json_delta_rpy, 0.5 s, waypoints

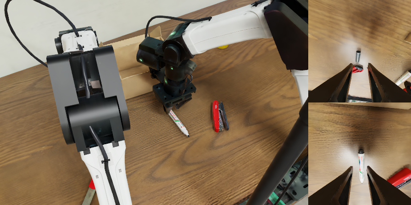R 342 -48 43, 4 1 -100, -3 -100 -1, 32. L 403 157 66, -4 1 -100, 20 -98 -2, 36. Camera -93 260 694, 56 -32 -76, -50 -87 0

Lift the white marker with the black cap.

{"right": {"position": {"x": -8.9, "y": -7.3, "z": -32.8}, "rotation": {"roll": -1.6, "pitch": 2.9, "yaw": -0.5}}, "left": {"position": {"x": -0.1, "y": 0.0, "z": -0.1}, "rotation": {"roll": 0.0, "pitch": 0.1, "yaw": 0.0}}}
